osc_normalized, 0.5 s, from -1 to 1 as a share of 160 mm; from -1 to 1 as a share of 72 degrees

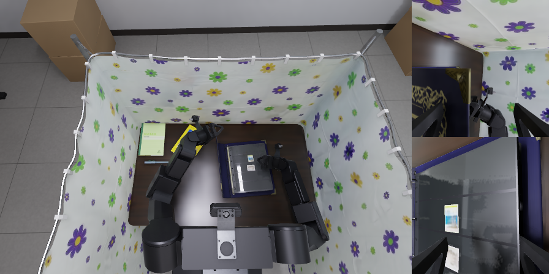R 416 -265 50, 42 49 -77, 6 -86 -51, 70. L 492 3 287, 46 -76 -45, 4 -49 87, 71. Camera 26 51 1289, 40 1 -92, -1 -100 -1

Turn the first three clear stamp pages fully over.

[-0.014, 0.107, 0.370, 0.068, -0.034, -0.031, -0.39, 0.000, 0.000, 0.000, 0.000, 0.000, 0.000, -0.43]
